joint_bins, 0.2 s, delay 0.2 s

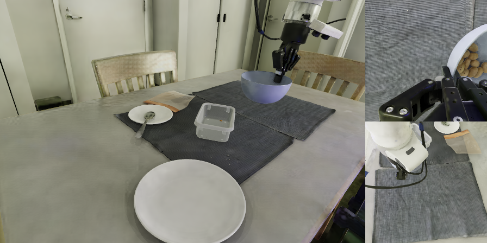R joints -9 18 -14 -125 21 139 -34, 511 -188 127, 1 16 -99, 9 98 16, 6. Camera 192 511 323, 66 -59 -47, -65 -76 5

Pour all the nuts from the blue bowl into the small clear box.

154 121 118 124 79 131 182 1
